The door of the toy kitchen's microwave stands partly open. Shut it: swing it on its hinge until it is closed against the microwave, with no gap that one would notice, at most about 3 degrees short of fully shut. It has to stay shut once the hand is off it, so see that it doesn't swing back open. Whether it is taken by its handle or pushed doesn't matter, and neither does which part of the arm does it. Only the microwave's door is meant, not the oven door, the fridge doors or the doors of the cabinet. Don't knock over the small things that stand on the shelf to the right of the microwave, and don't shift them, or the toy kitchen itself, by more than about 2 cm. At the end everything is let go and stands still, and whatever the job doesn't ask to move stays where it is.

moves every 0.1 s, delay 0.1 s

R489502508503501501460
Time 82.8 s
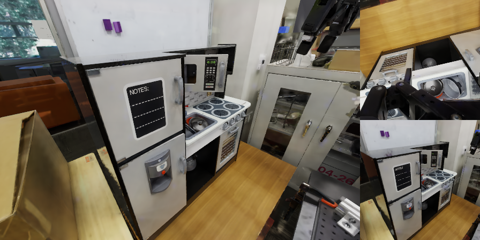C529 R580514348490598516411498455088e660468244

R478504515507502502460
R461508525512503504460
R453510529514504505460
R450510530515505505460
R450510530515505505460
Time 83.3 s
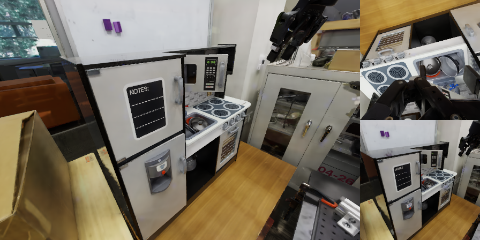C529 R563517358484593533409499459049e654465247

R450509530516505505460
R451510531515505505466
R453509534515505505476
R454507537515505505486
R464505538514504504500
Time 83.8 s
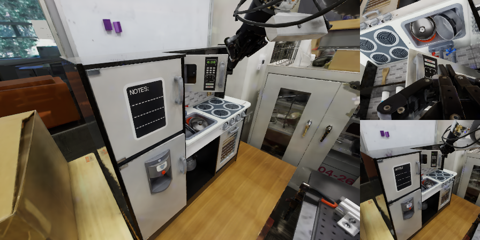C529 R538521373480579558406500467002e637457254

R472504536512503504500
R486500529509503503500
R493500521506502502500
R497499509
R499499503
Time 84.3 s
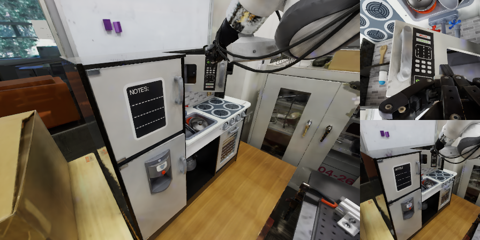C529 R528523388479567571404500471000e621455261

hold
hold
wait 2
R499500511500498500500
R497499521500497500500
R495499532500495500500
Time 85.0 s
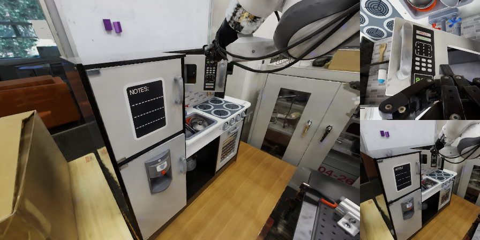C529 R527522389478567571405500470000e620455263

R494499534500494500500
R498499536500494500500
R502500539500494500500
R501500542500493500500
R499500542500493500500
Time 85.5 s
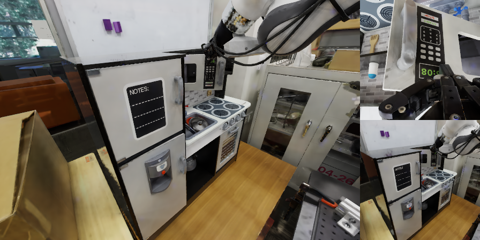C529 R527522410470567568408500460000e618453283

R493500541500493501500
R490500540500493500500
R486500539500492500500
R484499539500493500500
R483499532500494501500
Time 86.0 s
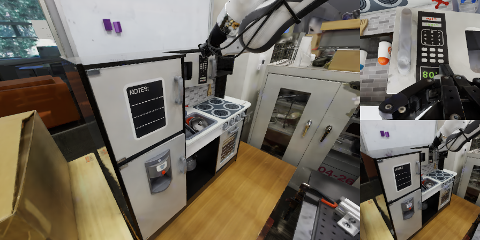C529 R523522428463567564414500450000e617455301

R485500527500495500500
R488500517499496500500
R491499513
R494499508
R495500506500499500500
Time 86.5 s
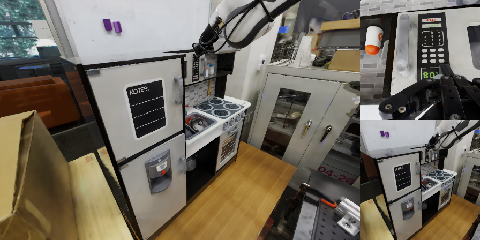C529 R517522439459567561417500444000e615459313

R498500502
R501500500
hold
hold
hold
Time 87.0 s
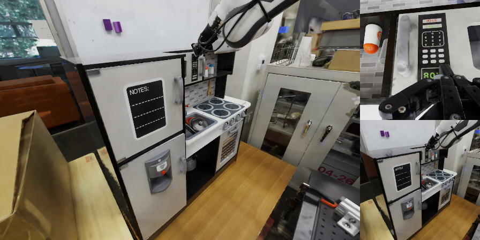C529 R516522440458567561417500444000e615459313

hold
R508493488
R515486477
R523480465501500500540
R525479461500500500540
R525481463500499500540
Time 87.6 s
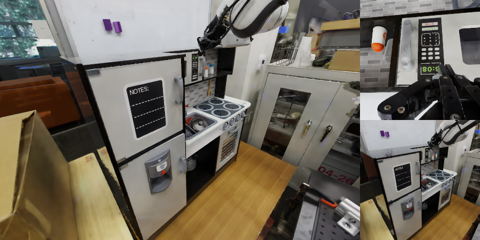C529 R523516430458567561417500444008e617455301

R523481466500499500540
R517485473499500500540
R514489480499500500540
R509493488500500500540
R506496492500500500537
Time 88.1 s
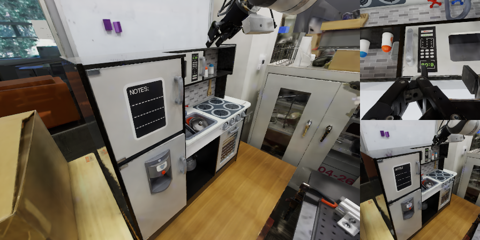C529 R532508416458567561418500443055e620452280

R502500496500500500527
R500499499500500500518
R500500500500500500509
hold
hold
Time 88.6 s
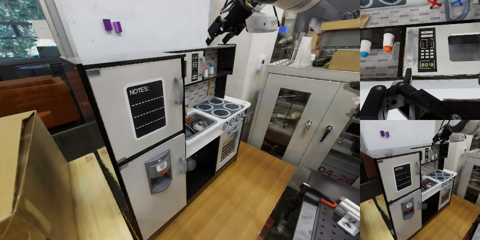C529 R534507414458567561418500443088e620452277

hold
hold
hold
hold
hold
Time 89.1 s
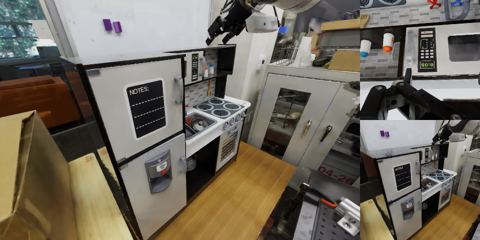C529 R534507414458567561418500443088e620452277

hold
hold
hold
hold
hold
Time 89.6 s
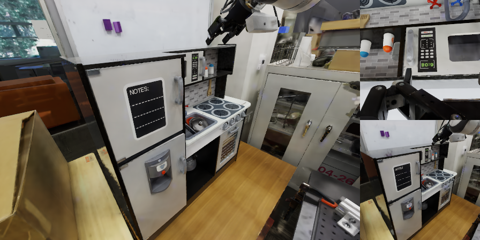C529 R533507414458567561418500443088e620452277

done
